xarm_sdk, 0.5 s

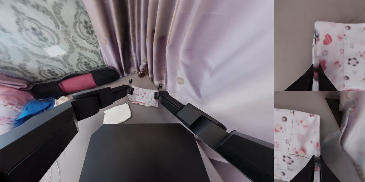R 574 -181 83, 38 -4 -92, -9 -100 1, 8. L 640 103 87, 42 -8 -90, -30 -95 -6, 8. Base. Camera 221 24 757, 53 1 -85, -1 -100 -1
right.set_servo_cartesian([573.9, -180.8, 83.3, 179.4, -22.6, -4.8])
right.set_gripper_position(71)
left.set_servo_cartesian([640.1, 102.8, 87.2, -176.1, -25.0, -19.4])
left.set_gripper_position(71)
base.move(0.0, 0.0, 0.0)

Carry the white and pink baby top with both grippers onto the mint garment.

right.set_servo_cartesian([567.9, -187.5, 51.3, 179.7, -21.7, -4.8])
right.set_gripper_position(0)
left.set_servo_cartesian([640.1, 109.4, 55.3, -176.1, -24.5, -19.3])
left.set_gripper_position(0)
base.move(0.0, 0.3, 0.0)
